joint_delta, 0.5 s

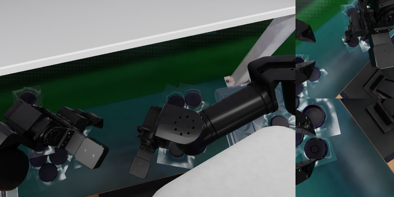R joints -66 -19 108 -114 24 47 73, 267 19 38, -1 -1 -100, 57 82 -1, 52. L joints -39 77 -52 -140 -9 15 -74, 301 181 209, 0 -26 -97, -70 69 -19, 40. Camera 158 66 888, 29 -7 -95, -23 -97 0

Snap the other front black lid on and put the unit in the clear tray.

R479492487464499521523527 L500500500500500500500498
